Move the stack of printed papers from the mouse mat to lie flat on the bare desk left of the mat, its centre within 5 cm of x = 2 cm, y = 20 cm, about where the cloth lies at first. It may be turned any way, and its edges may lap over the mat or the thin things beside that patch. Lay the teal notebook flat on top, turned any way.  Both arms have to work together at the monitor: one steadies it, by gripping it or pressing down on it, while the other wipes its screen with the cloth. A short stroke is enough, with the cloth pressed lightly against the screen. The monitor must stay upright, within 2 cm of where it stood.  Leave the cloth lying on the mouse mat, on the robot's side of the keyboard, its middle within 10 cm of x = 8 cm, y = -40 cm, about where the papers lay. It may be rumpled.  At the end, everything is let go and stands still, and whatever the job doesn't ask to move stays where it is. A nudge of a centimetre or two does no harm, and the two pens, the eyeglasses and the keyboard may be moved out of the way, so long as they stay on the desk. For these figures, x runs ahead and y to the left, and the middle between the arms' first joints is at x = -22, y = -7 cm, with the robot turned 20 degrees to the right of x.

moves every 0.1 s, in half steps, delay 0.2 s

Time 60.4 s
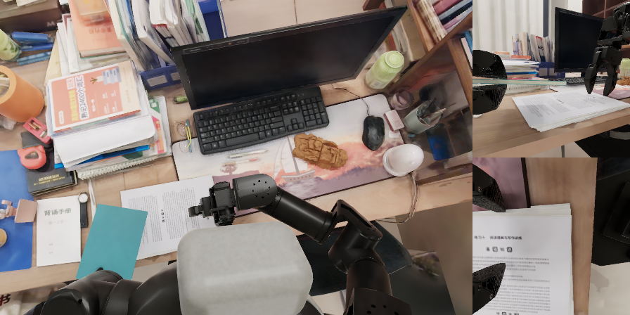C578 R468778265472596495406472482072e562707239 L399754225538516591494599485006e375659177

R426500491497498506500e452494520
R424500491497498506500e453490524
R447502494
R463500494500500502500
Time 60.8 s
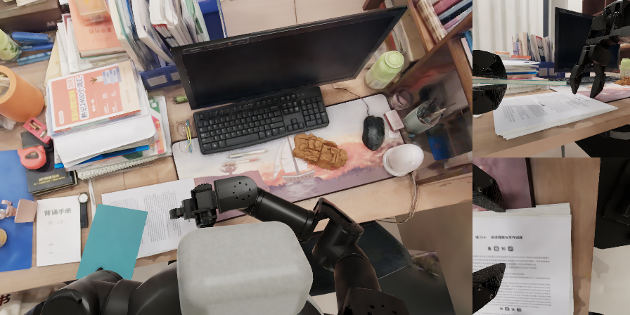C578 R455777264468595494407468483072e554707241 L399754225538516591494599485006e375659177

R482500498
R494502499
hold
hold
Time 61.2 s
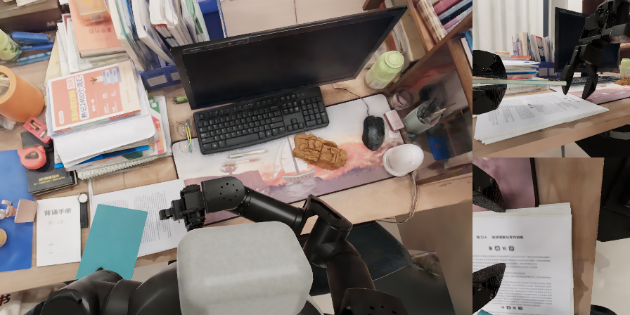C578 R449777263467594494407466482072e548707243 L399754225538516591494599485006e376659177

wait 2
R502486500 L509504509500496500495
R504472502 L518510518500492500495
R517454504 L536516530500488500495
R529444509 L545520539502486500495
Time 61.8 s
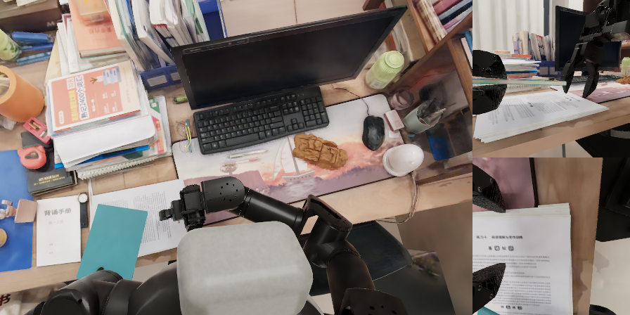C578 R449775262467594493408466482072e550707243 L401755226535517592494599484006e377660175

R572448511500508502500e580492498 L551520542502486498495e542526461
R606456511500514504500e615490484 L552522544502486498495e546530462
R634468512502514500500 L544518545504482500495
R628464509502514502500 L546518547504484500495
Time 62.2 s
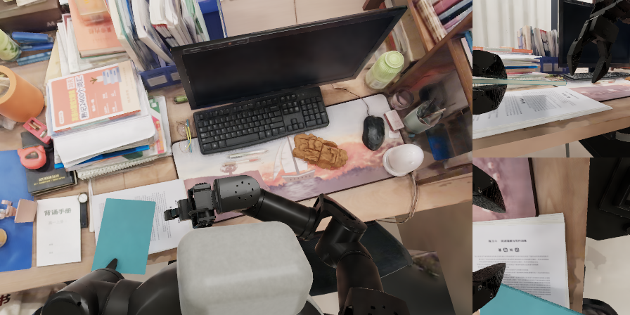C578 R462766263466594494407465487072e562705241 L409761232526518595495598483006e383664170

R626462507502514502500 L547520539502486498495
R626464509500514502500 L543522537502488498495
R624462509500514502500 L527524523502494498495
R628464511502514500500 L514526512
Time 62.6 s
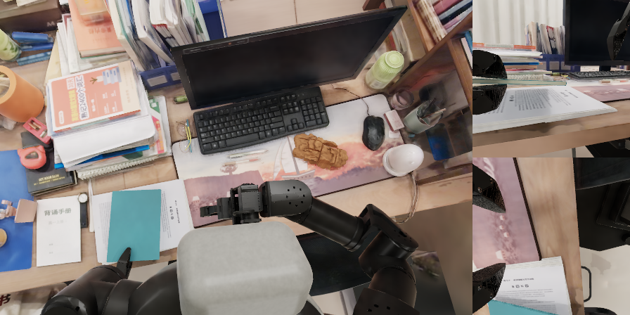C578 R487759264464593498407464495072e586700232 L417765240517517597496599483006e390671166

R628464509502514500500 L502524502
R628464509502514500500 L502518502
R630464509502514500500 L502510502
R630464509502514500500 L502506502
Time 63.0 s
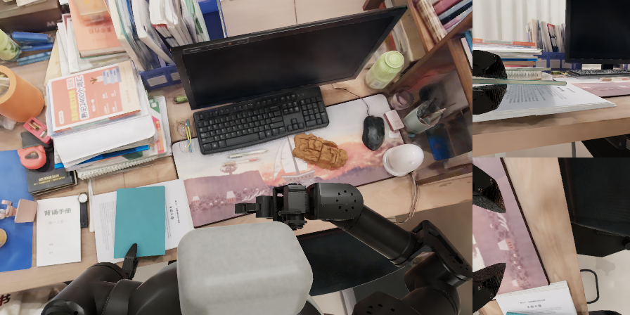C578 R509754265463593501407463504072e603690223 L418769241516516597497599485006e393675166

R604472508502512500500 L502506500
R575478507502508500500 L502506500
R534488502e512478478 L502504500
R514494502e501500490
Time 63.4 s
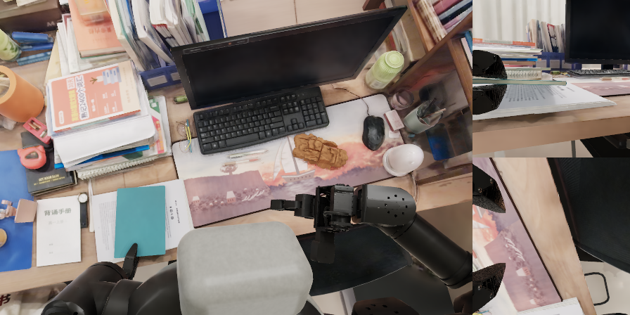C578 R531748266462593504408462512072e617674212 L419769241516515597497599485006e393676167

hold
hold
hold
hold
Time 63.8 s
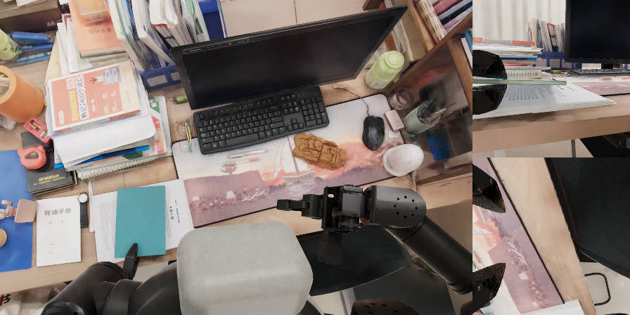C578 R534747266463593505408462512072e618672210 L419770241516516597497599485006e393676167

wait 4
L500500502492500501514
L500500504484500502500
L499492506476500505515
L497490508470500506509
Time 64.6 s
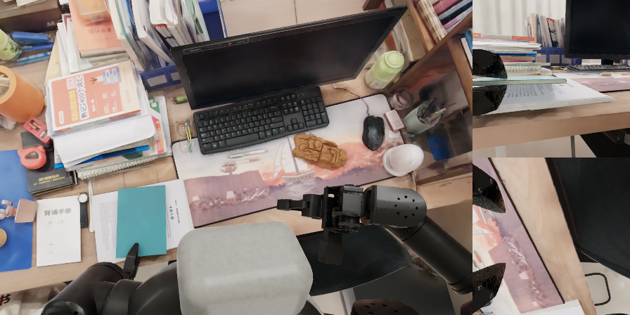C578 R534747266463593505408462512072e618671210 L419771241516521596497598479011e392674166

L499492506468500506512
L499494506468500506509
L499496508466500506513
L499494508466500506509
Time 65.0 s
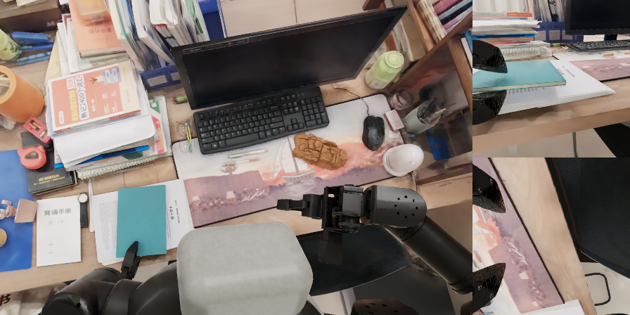C578 R534747266463593505408462512072e618671210 L419772241514547587492588454028e386663167

L499490490484500502506
L494490470
L490498453
L490500449
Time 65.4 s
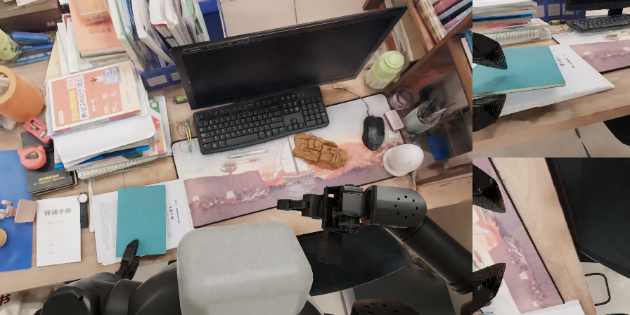C578 R534747266463593505408462512072e618671210 L419772240513559580490581442036e382656168

L490474447
L487450445
L489430445
L490420449
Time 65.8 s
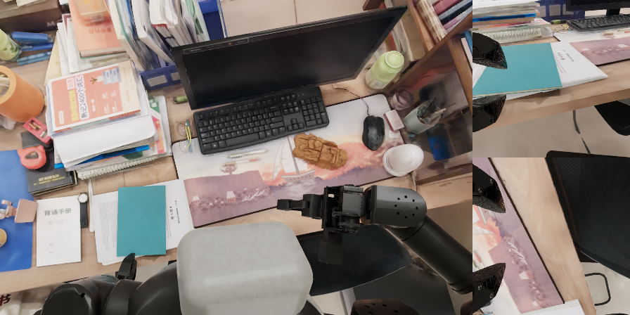C578 R534747266463593505408462512072e618671210 L417768228513559579491581441037e383649167

L491434459
L492452471
L495472489
L496488498
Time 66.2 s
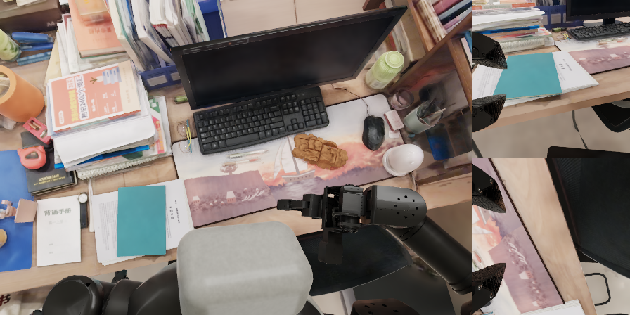C578 R534747266463593505408462512072e618671210 L416755219513560579491580441037e382637167

L499494506
L499494506
L499496506
L499496506
L498496504
L500498504
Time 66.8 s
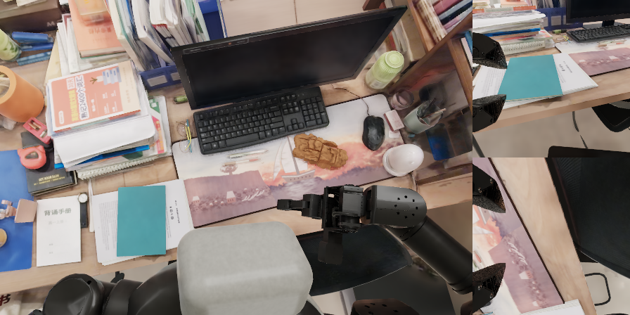C578 R534747266463593505408462512072e618671210 L415754219513559579490580441037e382635168

hold
hold
hold
hold
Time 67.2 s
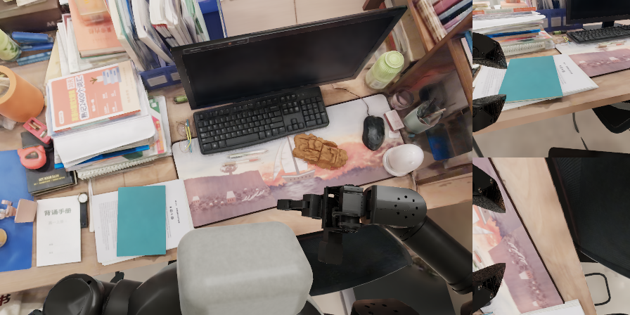C578 R534747266463593505408462512072e618671210 L415754219513559580490581442037e382635168

hold
hold
hold
hold
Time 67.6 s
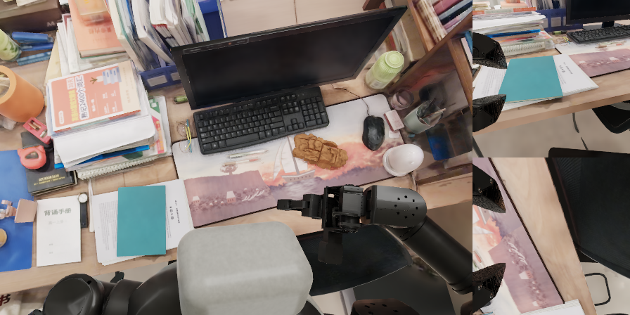C578 R534747266463593505408462512072e618671210 L415754219513559580490581442037e382635168

hold
hold
hold
hold
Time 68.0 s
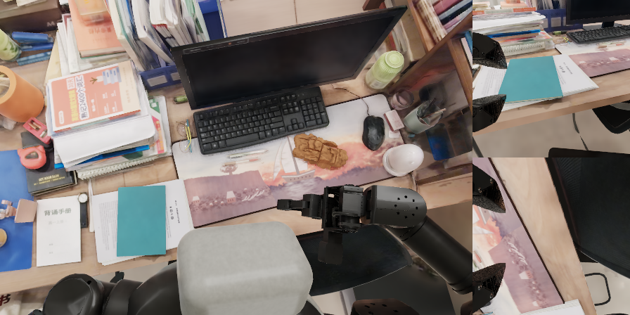C578 R534747266463593505408462512072e618671210 L415754219513559580490581442037e382635168

done
